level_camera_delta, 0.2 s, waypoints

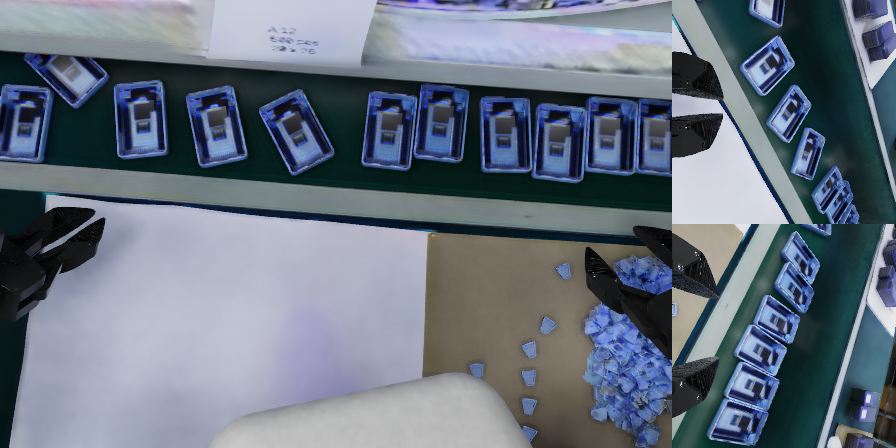R 341 816 121, -27 67 69, 92 -4 40, 60. L -307 834 151, 43 68 59, 80 1 -60, 13. Camera 953, 0 98 17, 100 0 0

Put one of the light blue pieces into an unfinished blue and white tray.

R498507492498497499499 L514504506499503501499
